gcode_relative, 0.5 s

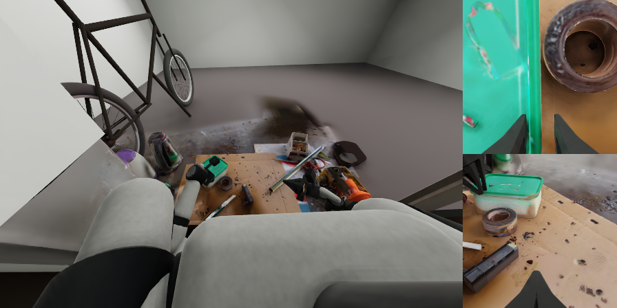R 388 -191 166, 58 79 -21, 81 -59 0, 0. L 474 174 84, 29 -30 -91, -71 -70 0, 19. Base. Camera 62 58 696, 70 0 -71, -3 -100 -3

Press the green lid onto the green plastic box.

T2 G91 G1 X-2.7 Y2.2 Z11.1 A0.2 B-0.1 C0.1 S23.9
